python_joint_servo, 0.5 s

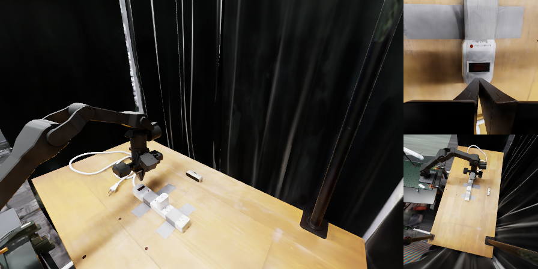R joints 12 144 119 -71 -1 102, 446 98 78, -11 -1 -99, -99 1 11, 0. Camera 173 -413 524, 72 54 -43, 60 -80 1
arm.servo_j([0.208, 2.522, 2.078, -1.233, -0.020, 1.787])
arm.gripper.move(0.000)

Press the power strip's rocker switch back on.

arm.servo_j([0.193, 2.551, 2.028, -1.150, -0.022, 1.772])
